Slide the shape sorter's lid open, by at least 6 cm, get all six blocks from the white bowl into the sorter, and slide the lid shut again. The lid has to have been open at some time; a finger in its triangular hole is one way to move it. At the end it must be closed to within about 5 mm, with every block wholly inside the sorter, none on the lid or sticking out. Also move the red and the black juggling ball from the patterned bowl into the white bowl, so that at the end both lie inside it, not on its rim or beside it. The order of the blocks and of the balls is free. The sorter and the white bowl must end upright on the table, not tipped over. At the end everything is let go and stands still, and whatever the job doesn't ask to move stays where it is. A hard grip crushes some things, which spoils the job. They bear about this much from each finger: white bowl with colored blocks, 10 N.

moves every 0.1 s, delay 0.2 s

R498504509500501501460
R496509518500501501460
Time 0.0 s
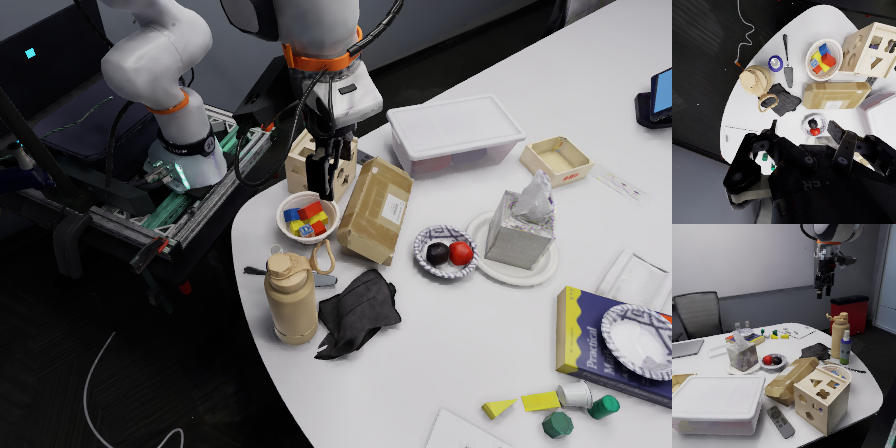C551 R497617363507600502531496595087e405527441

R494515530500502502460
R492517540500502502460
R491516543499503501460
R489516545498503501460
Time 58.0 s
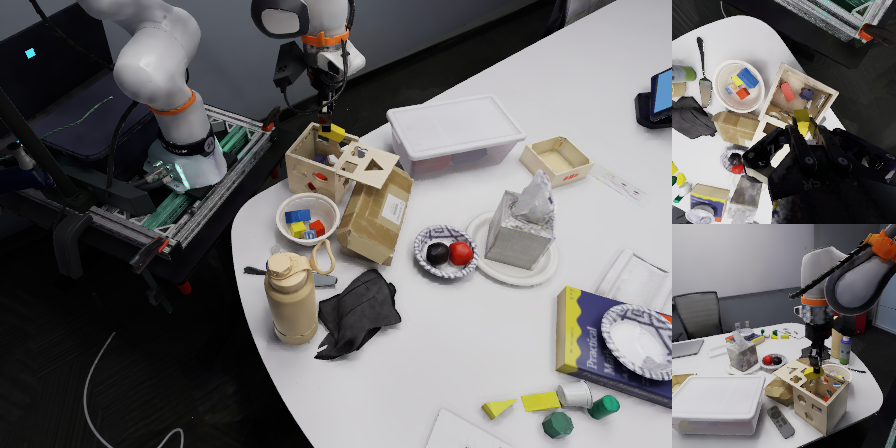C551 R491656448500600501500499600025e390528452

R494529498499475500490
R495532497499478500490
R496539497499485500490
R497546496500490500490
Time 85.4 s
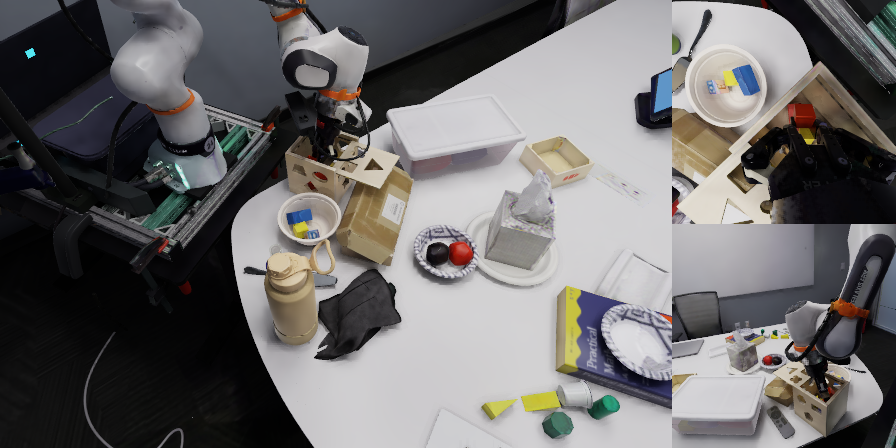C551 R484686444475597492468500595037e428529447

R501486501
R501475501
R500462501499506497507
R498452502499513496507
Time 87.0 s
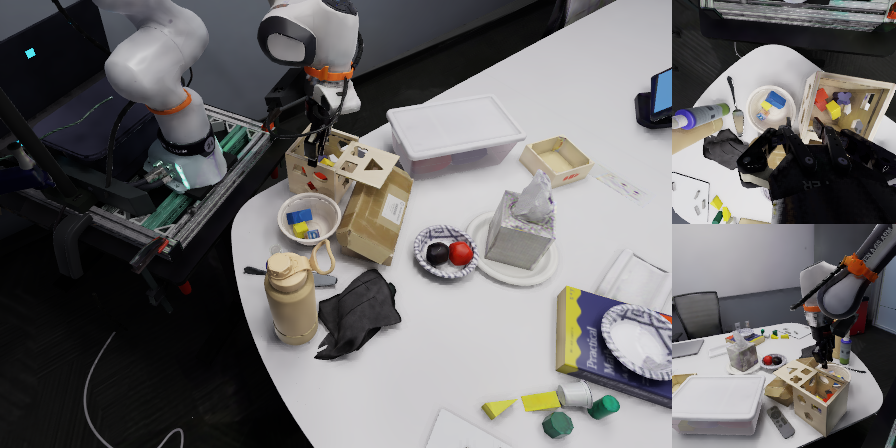C551 R484663425485599495533510594044e402527452

R495513465500527492500
R496519467500527492500
R497527470500527493500
R497533472501527493500
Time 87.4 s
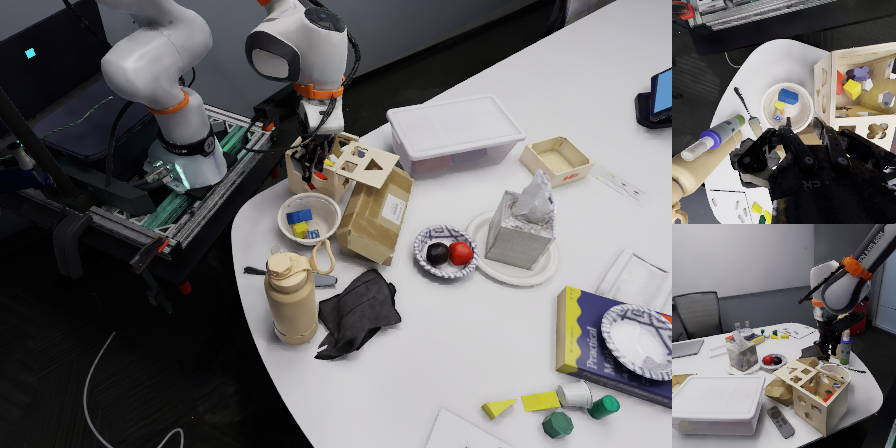C551 R483664411492600497561508579044e404527451

R498537474501526494500
R498537477502525495500
R498531484502520496500
R500527489502515496500
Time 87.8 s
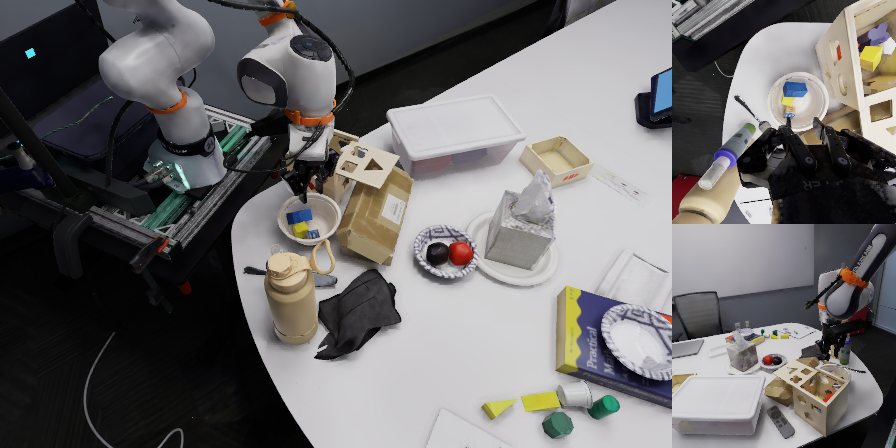C551 R483672403496600498578504563044e410527446

R502523492501511496500
R503520493501509497500
R502518494501508497500
R502514495501506498500
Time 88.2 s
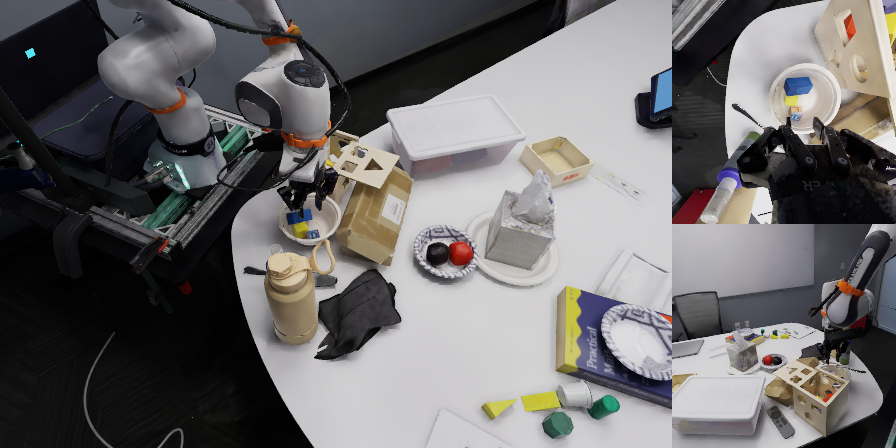C551 R482680400498600499586502551044e419528440

R502512496501505498500
R502511497501504498500
R502511497500503498500
R501512497500502498500
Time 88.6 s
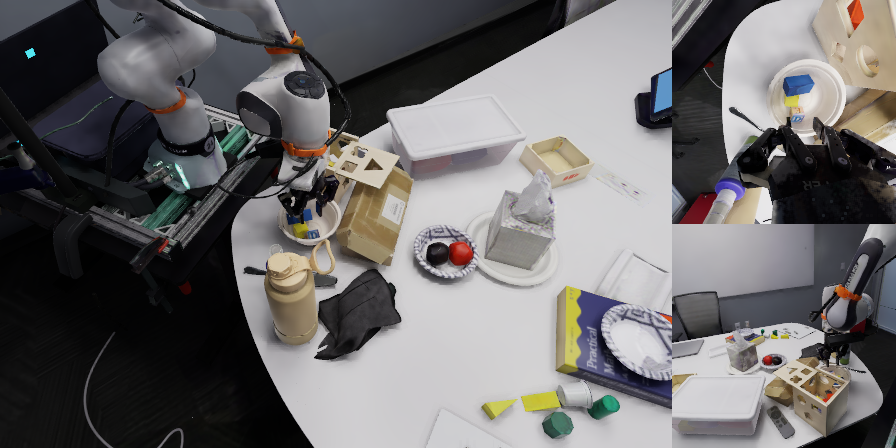C551 R482683399498600500588502548044e423529437

R501511497
R500508497
R500505497
R500503497
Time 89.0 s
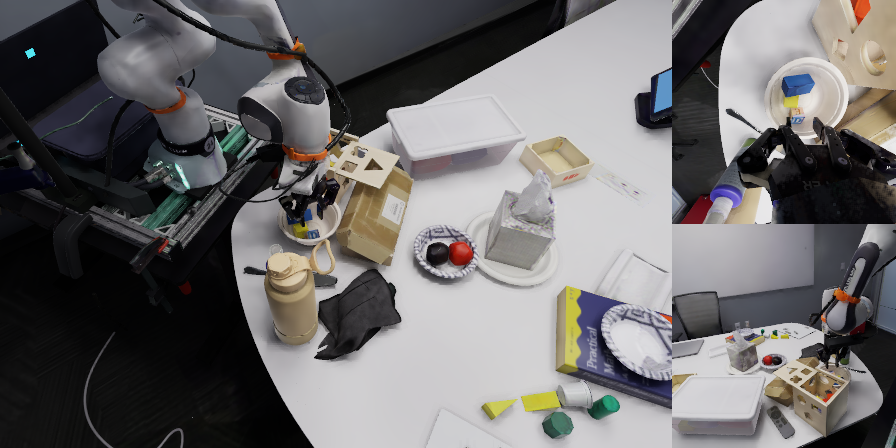C551 R482686399498600500588501547044e425529435

R500502497
R500502497
R499502498
hold
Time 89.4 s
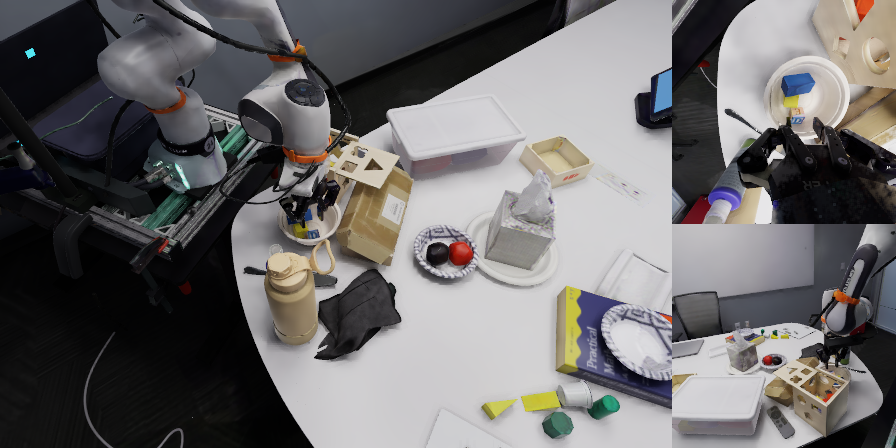C551 R483686398499600500588501547044e426530434

R499501502
R500500503
R500500503
R500499503
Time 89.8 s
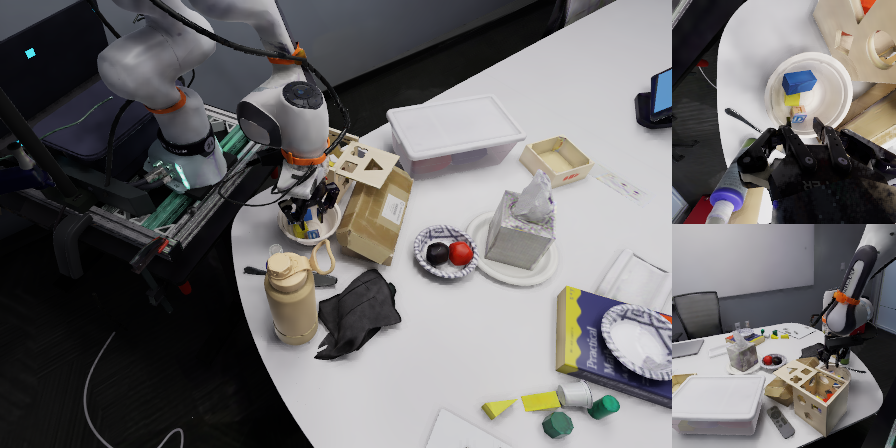C551 R482687397500600500589501546044e426530434

R499499502
hold
hold
hold
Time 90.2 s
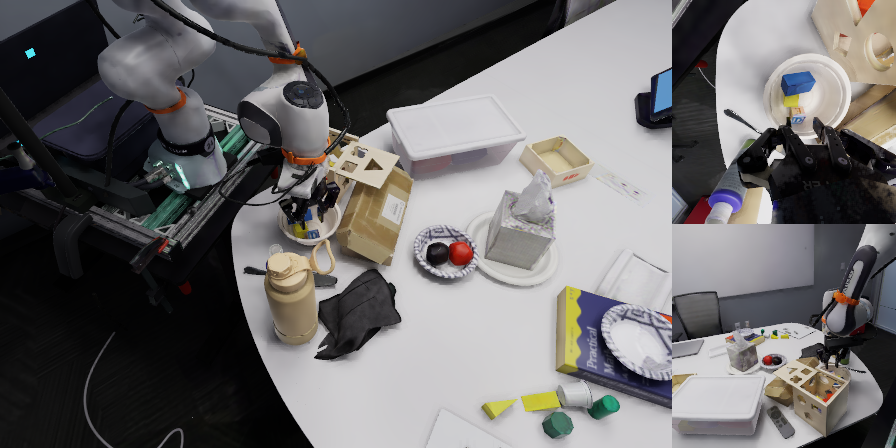C551 R483687398500600500589500546044e426530434

hold
hold
hold
hold
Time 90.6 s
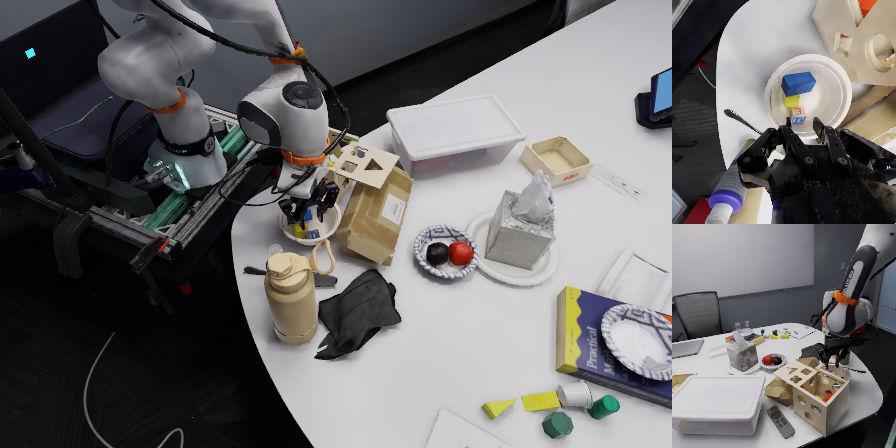C551 R482687398500600500589500546044e426530434

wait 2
R500506500499501499500
R500513499497502498500
R500519499497502498500
R500524500
R501526501
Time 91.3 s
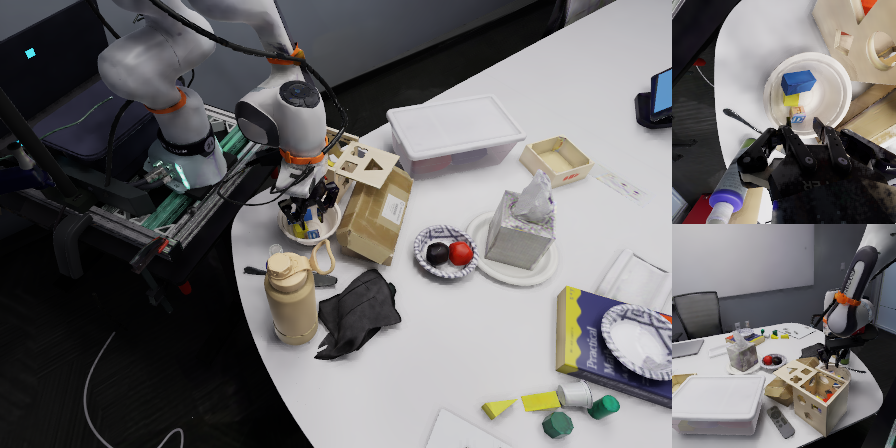C551 R482688397502600498589499545044e427530433

R502525500
R503523500
R504520499
R505519498
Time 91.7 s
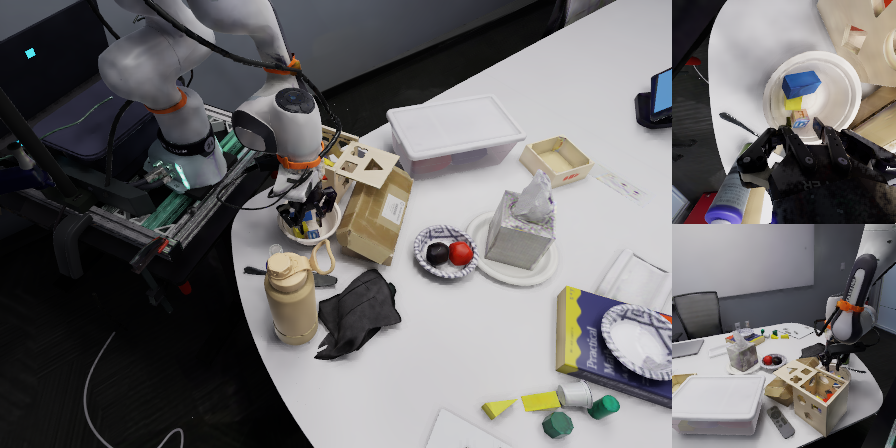C551 R481693398503600497589499545044e431532430

R506518498
R506517498
R506513498
R505509498
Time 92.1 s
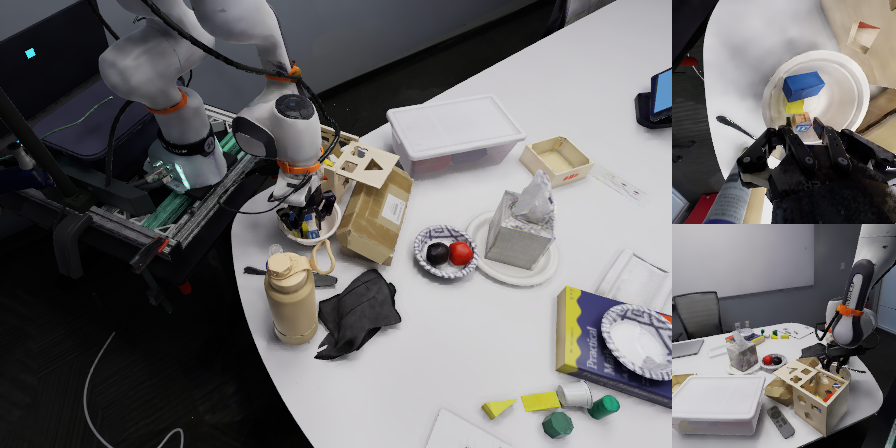C551 R481695398503600497589499545044e434533429

R505507498500500501460
R505507498500500501460
R505507498500500501460
R504507498500500502469
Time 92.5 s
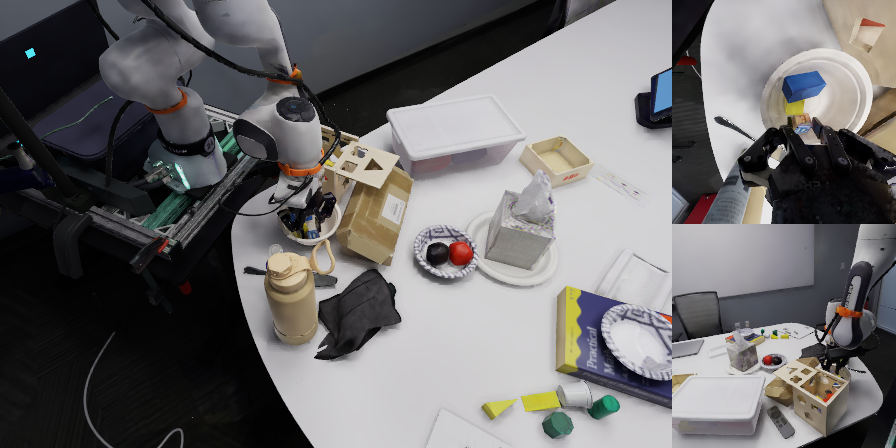C551 R482696398503600497589499545031e435534428

R504507498500500502469
R504507499500501502469
R502507499
R501507500
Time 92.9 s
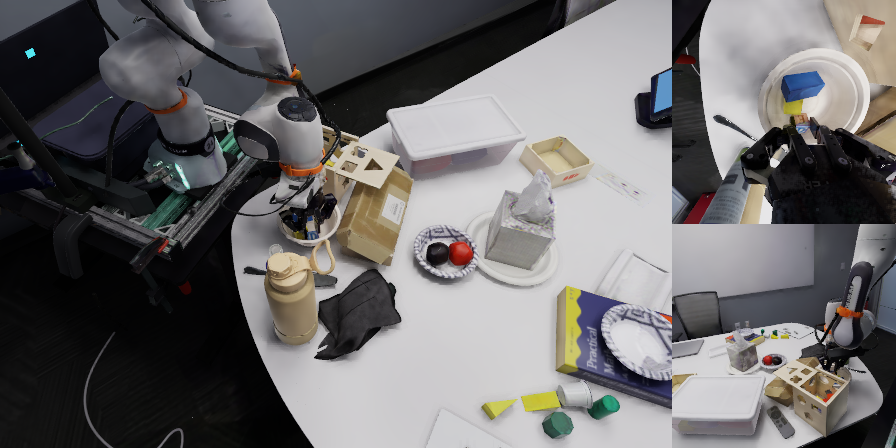C551 R482696398503600496589499545031e436534428

R501507500
R500506500
R500506501
R500506501
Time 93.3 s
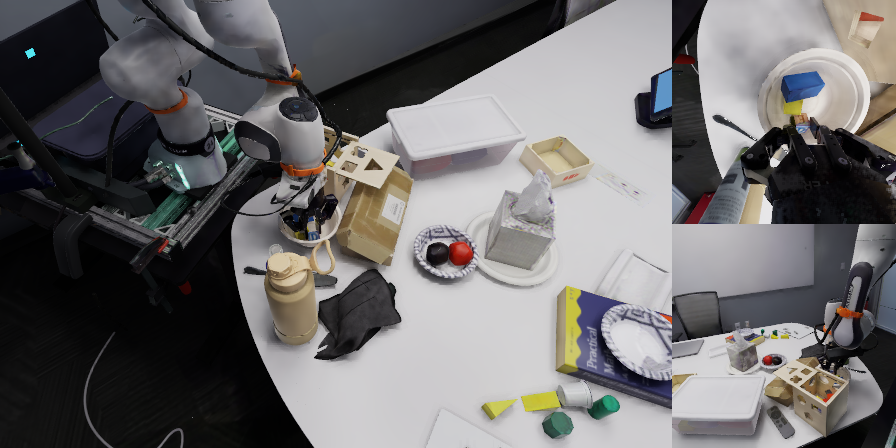C551 R483696397503600496590499544031e435534428

R500506501
R500506501
R500506501
R500506501
R500506501
R500506501
R500496501
R500486501
R500472503
R500457505
R500448512501494501490
R499443518501488500490
R498443528501481501490
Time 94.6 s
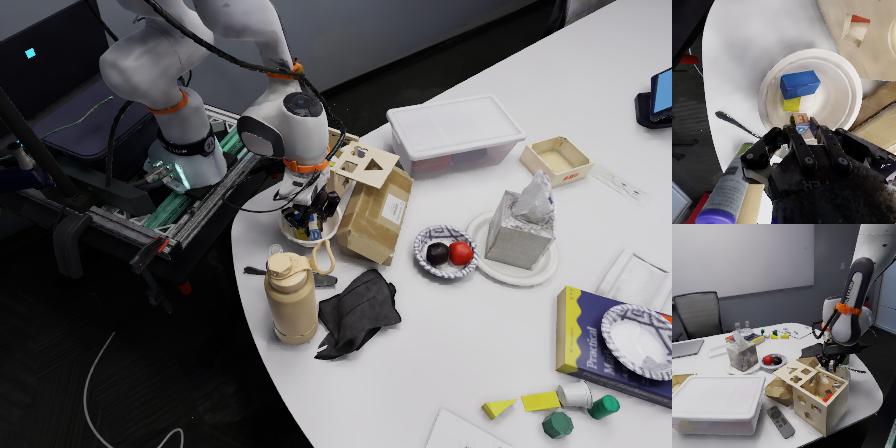C551 R484690397501600496589501545031e430532432

R496445537502477501490
R496447543502475501490
R496449545502474501490
R495450544502473500490
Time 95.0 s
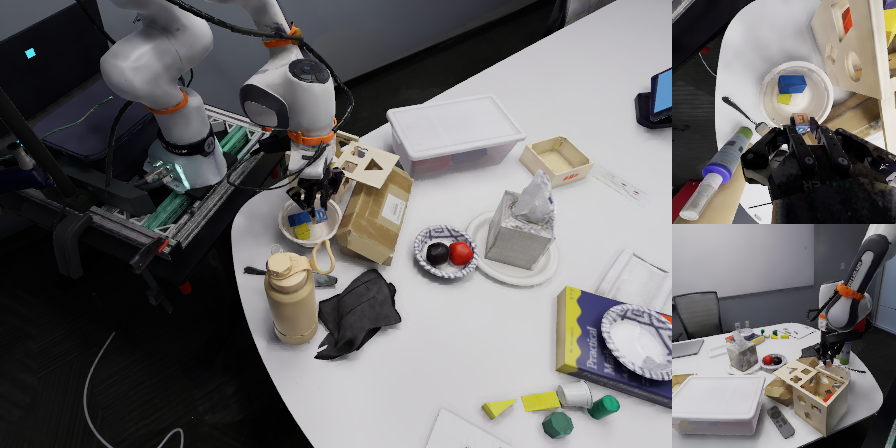C551 R487676404501600497578501562031e416527441

R495450544502473500490
R495454544502473500490
R496457546502473500490
R497470549502474500490
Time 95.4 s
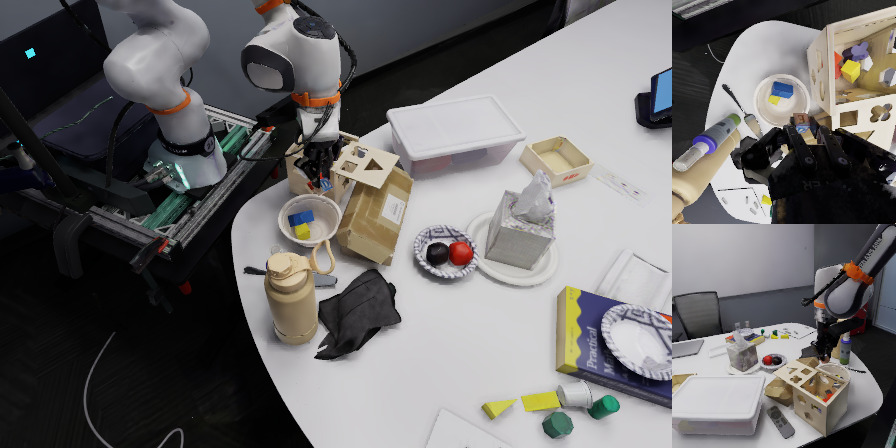C551 R489665413501600497562502579031e403527448

R498481553502474501490
R497490542502481501490
R496498539502482501490
R496502535502483501490
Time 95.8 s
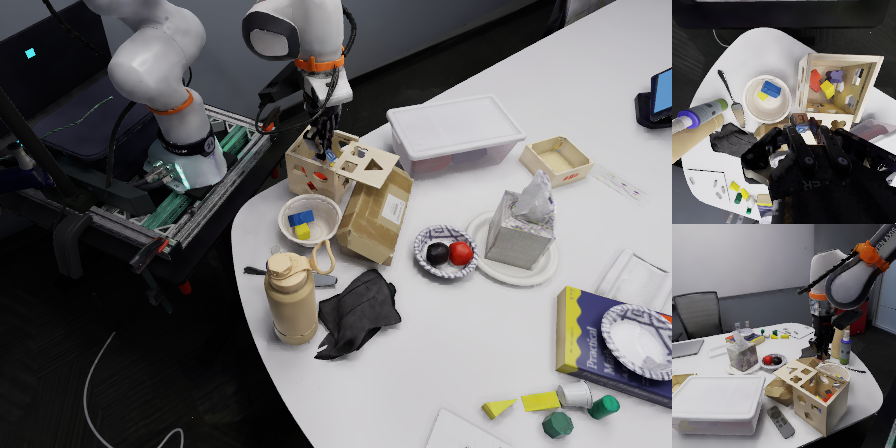C551 R491656428501600497538502593031e392528451

R496504534503484501490
R496503527502488501490
R497503523502489501490
R498504520502490501490
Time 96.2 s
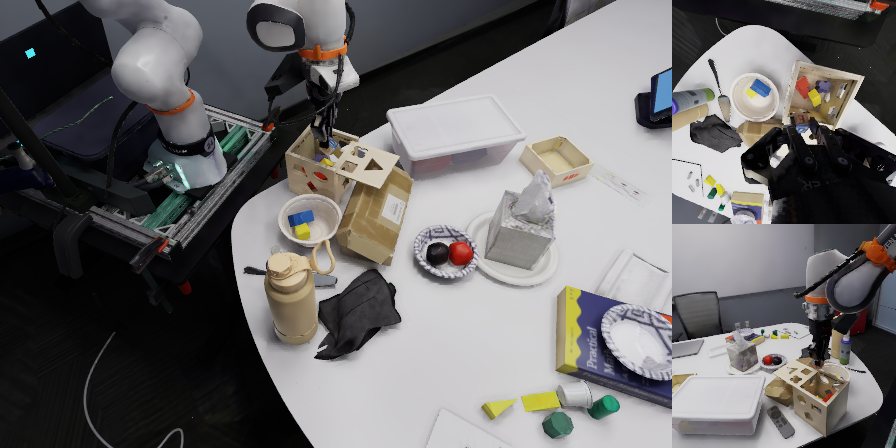C551 R491657437501600498524502597031e391528450

R499504519502491501490
R499505518502492501490
R500504517502493500490
R500503513502495500490
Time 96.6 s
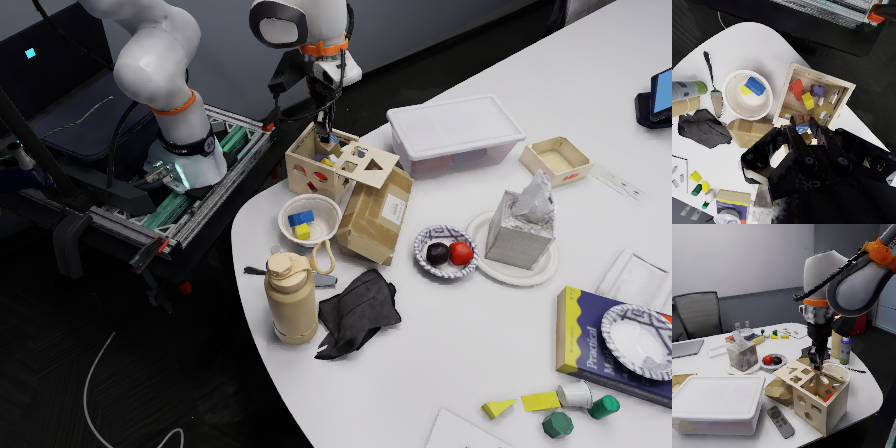C551 R491657440500600498517502599031e391528450

R501503513502495499490
R502503513502495499490
R502503514502494499490
R502503512502495499490
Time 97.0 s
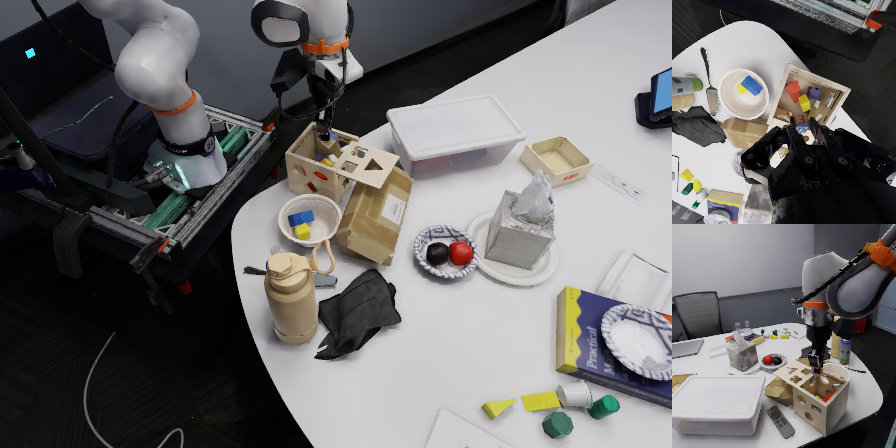C551 R491658444500600498512502599031e392528449

R501502509502497499490
R501502507
R501501505
R501501505
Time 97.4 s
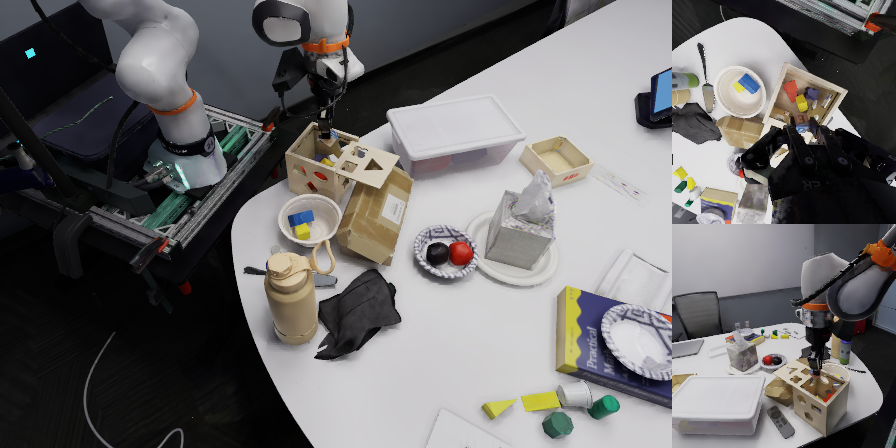C551 R491659445500600499509501600031e393528449

R501501505
R500501504
hold
hold
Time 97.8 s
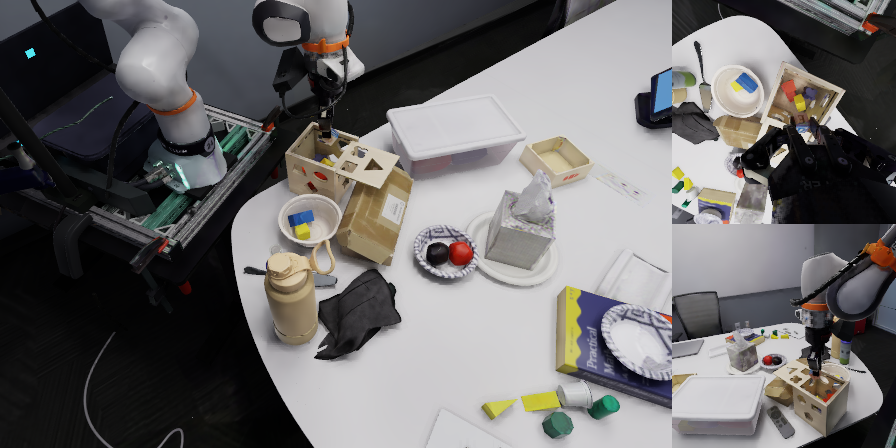C551 R492659446500600500508500600031e393528449

R499501497
R499501497
R499500497
hold
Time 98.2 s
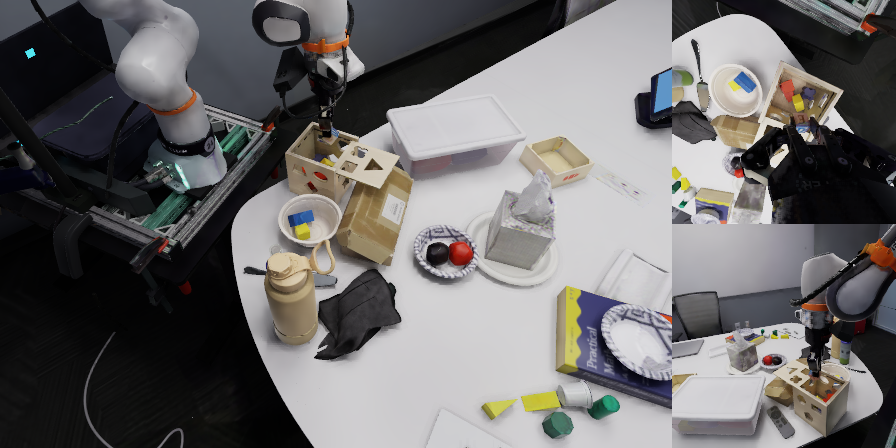C551 R492659447500600500508500600031e393528450

hold
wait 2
R498502503502502501490
R496504505505505502490
R493508509509510503490
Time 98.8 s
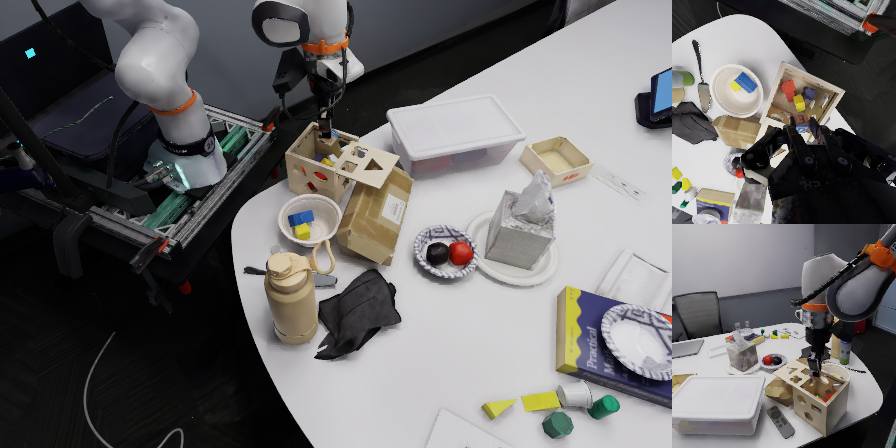C551 R491659447500600501508499600031e393528450

R490512511512514505490
R488515513515517506490
R487517515517518508490
R487518518517519509490
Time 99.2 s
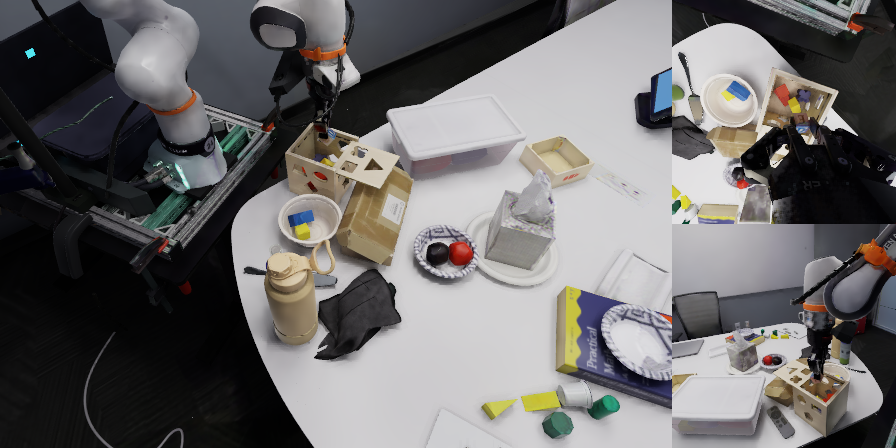C551 R489661449499600509519492598031e394527449

R487518519517519510490
R488520518515516510490
R489522516513513510490
R492530512509508508490
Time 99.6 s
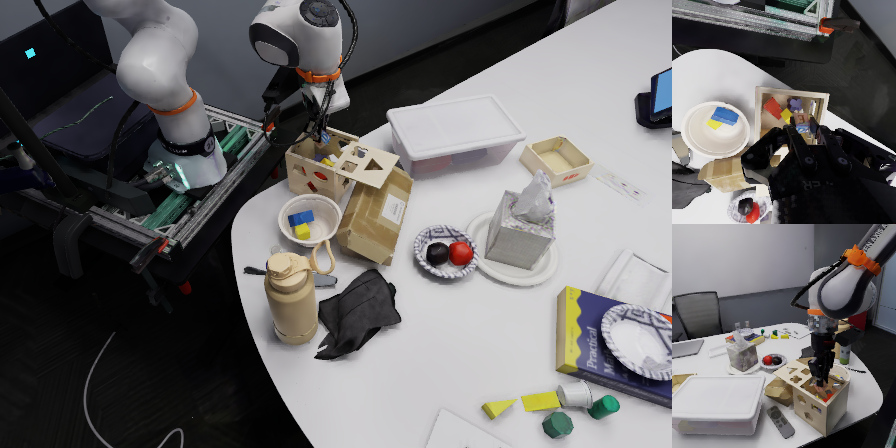C551 R486667453496596527541477588031e400527447

R495537509506504506490
R499539506503501503490
R501540503
R503529502
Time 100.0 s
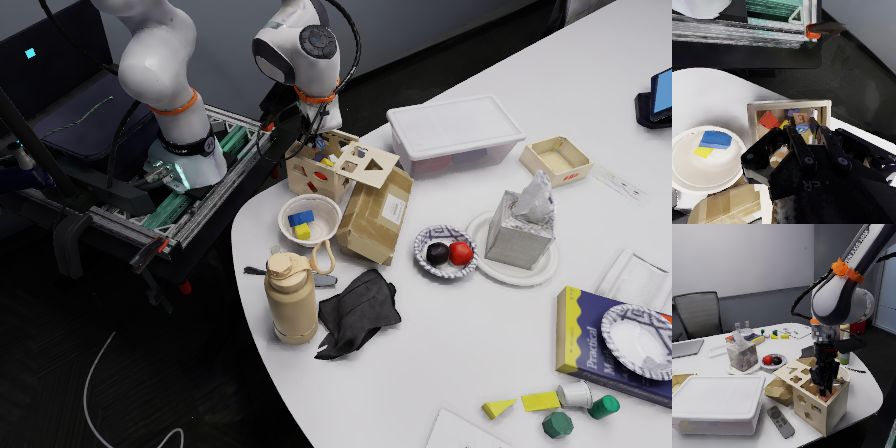C551 R483675455493593535548472583031e409527445

R505517501
R507507501
R507501501
R505499501500501501514
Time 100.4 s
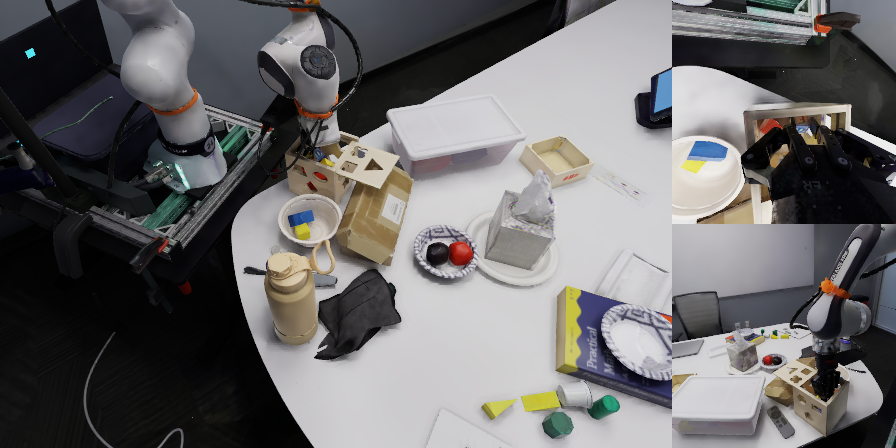C551 R482682456492593535548473583031e418527445

R504499501500501501507
R504497501500500501507
R504495501
R503485499500501501506
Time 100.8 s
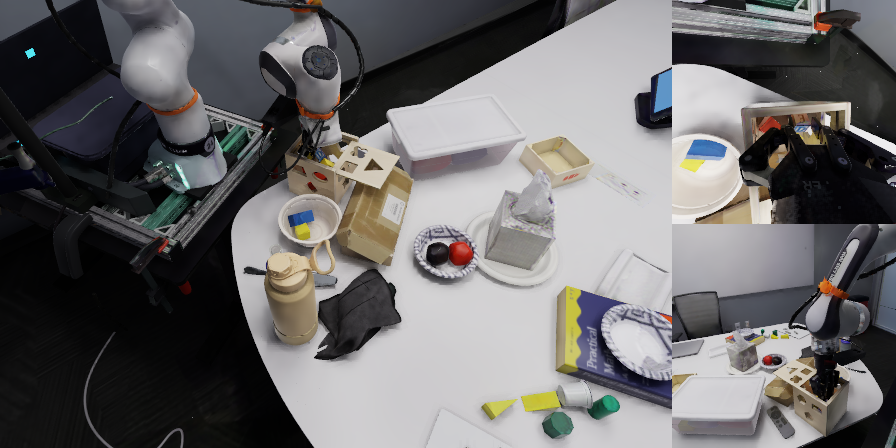C551 R483682456492593535548473583037e419527445

R502474497500501501505
R500458484497507504500
R496443472494512507500
R494434460492517508500
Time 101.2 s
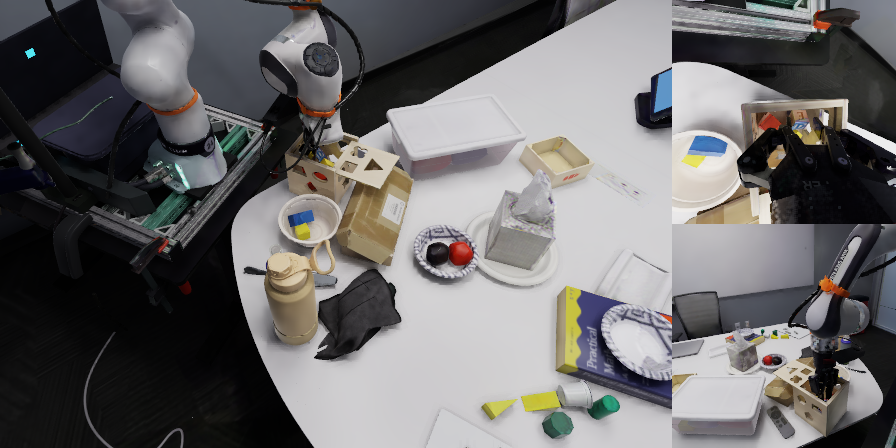C551 R484680455492594534548474584043e416527445

R491431454490520508500
R490445452490519507500
R489460451490517507500
R489476459491514507500
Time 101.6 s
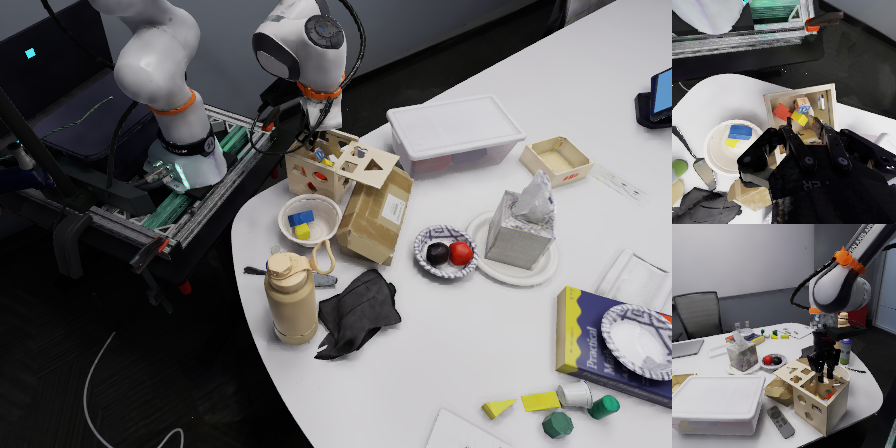C551 R484662442492596528564483575042e400527446

R489494460492513508500
R490507460492513509500
R491514460492513509500
R494523459491513509500
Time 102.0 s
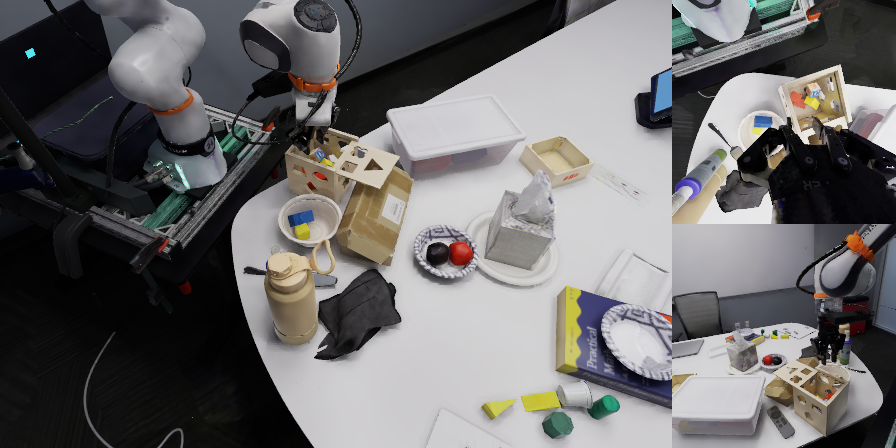C551 R482658430493597522574490567042e394527449

R497529458491514508500
R498534458490514507500
R499528467492511506500
R499529467492510506500
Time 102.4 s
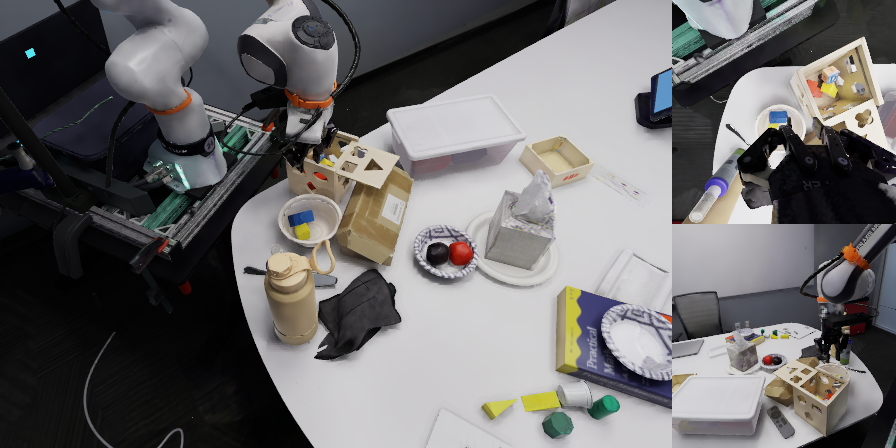C551 R480665419491598516582498557042e401527447

R499529465492511506500
R499531462491512506500
R499527468493510505500
R499527473494508505500
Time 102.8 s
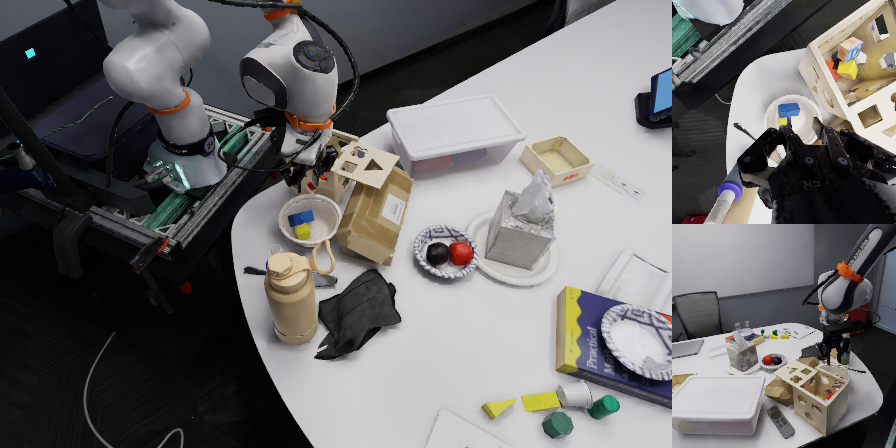C551 R479673410490599510588504547042e410527443

R500525478495507504500
R500523480495506504500
R499520483496505504500
R499517484496504503500
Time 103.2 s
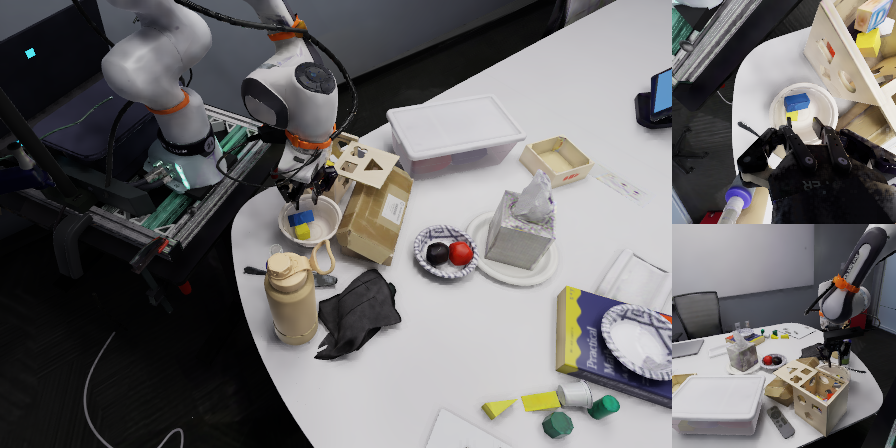C551 R479679405489599507591507541042e418528440

R500513486497504503500
R500511489497503503500
R500511490498502503500
R499511491498501502500
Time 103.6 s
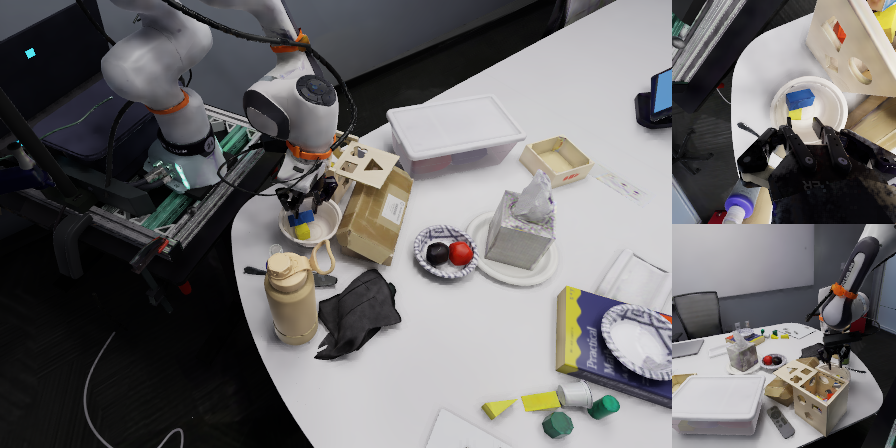C551 R479684403488599506592509537042e423529436

R499512491498501502500
R498511492498501502500
R498508492498501502500
R498506493498501502500
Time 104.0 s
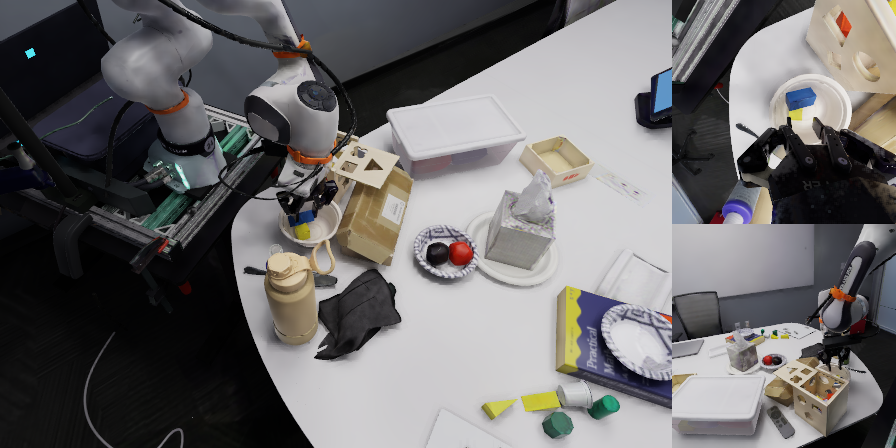C551 R479687402488599506593509537042e426530435

R499503493498500502500
R499502493498500502500
R499502493498501502500
R499502493498501502500
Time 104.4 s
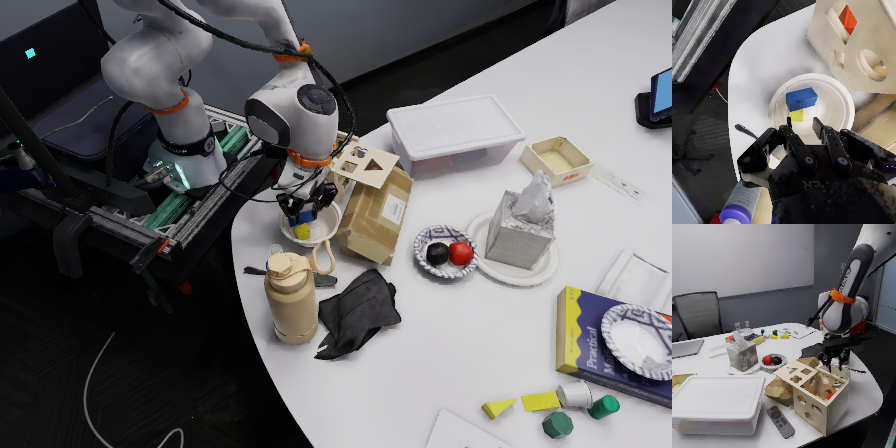C551 R478688402488599506592509537042e427530434

R499502494
R500501496
hold
hold
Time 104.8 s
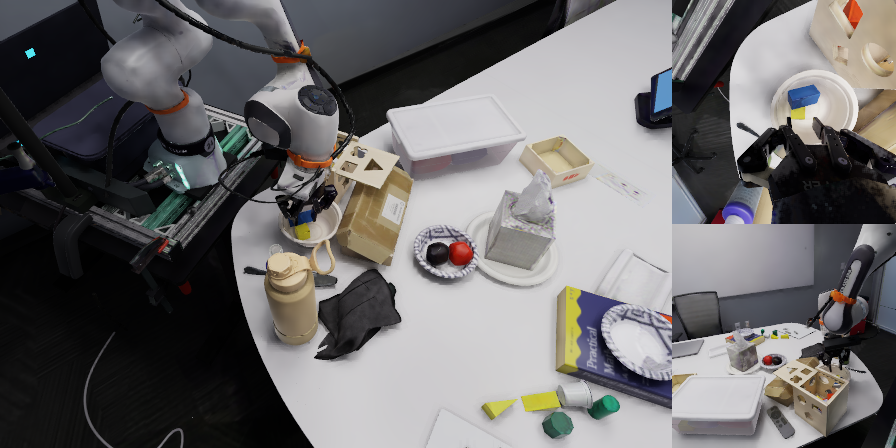C551 R478688400487599504593510536042e428530434

R501500502
R500500502
R500499502
hold
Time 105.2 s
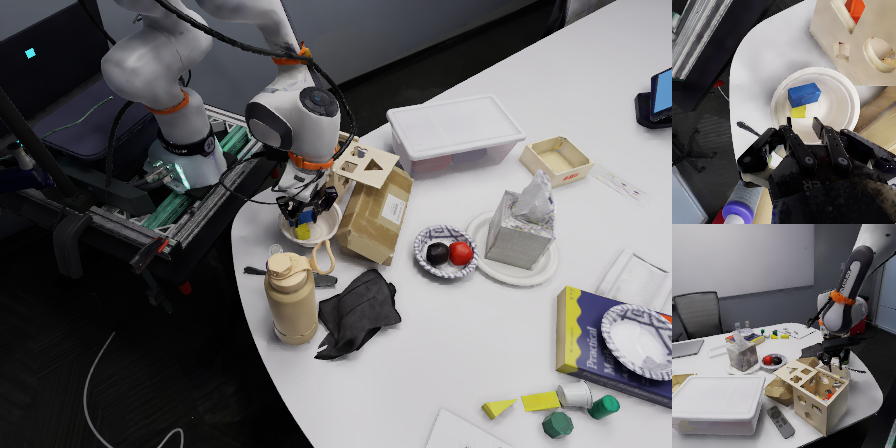C551 R478688400487599504593511536042e428530433

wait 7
R498506501
R497513501
R496519501501500499500
R497524500
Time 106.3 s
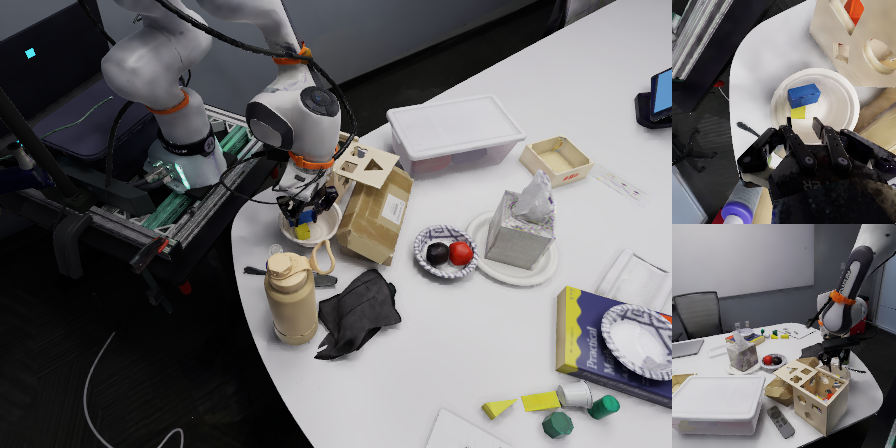C551 R478689400486599504593511536042e429531433

R498526500
R499526500
R500525499
R500524499
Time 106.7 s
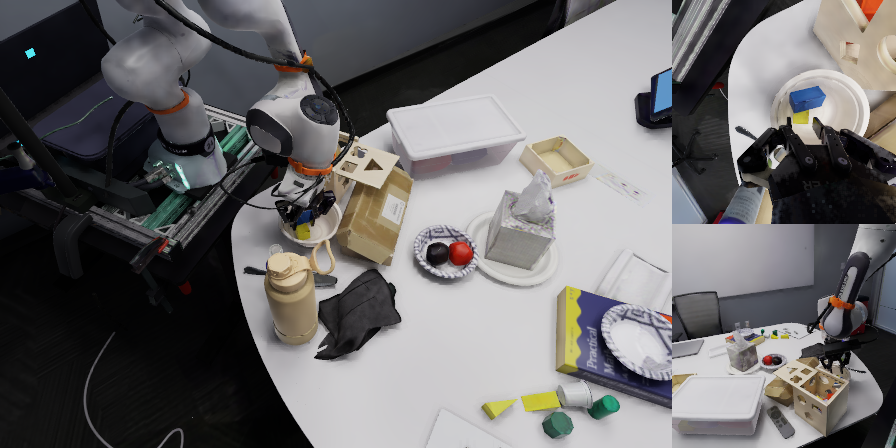C551 R476694401485599505592512536042e433533431

R502517498
R503511497
R504506497500501497460
R504504497500501497460
